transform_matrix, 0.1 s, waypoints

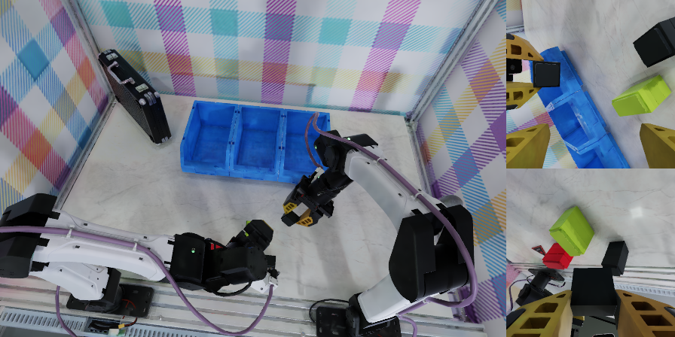R 213 -126 150, -25 51 -82, -45 -81 -36, 31. L 138 -39 149, 66 -41 -63, -43 48 -76, 72. Camera -128 -44 833, 57 4 -82, 10 -99 2
right matrix: 0.854 -0.454 -0.254 0.213 -0.280 -0.813 0.511 -0.126 -0.438 -0.365 -0.821 0.150; gripper: 0.031
left matrix: -0.616 -0.429 0.661 0.138 -0.775 0.482 -0.409 -0.039 -0.143 -0.764 -0.630 0.149; gripper: 0.072

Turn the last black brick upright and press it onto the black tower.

right matrix: 0.825 -0.530 -0.195 0.196 -0.298 -0.701 0.648 -0.103 -0.480 -0.476 -0.736 0.173; gripper: 0.024
left matrix: -0.596 -0.255 0.761 0.139 -0.760 0.486 -0.432 -0.037 -0.260 -0.836 -0.484 0.165; gripper: 0.071
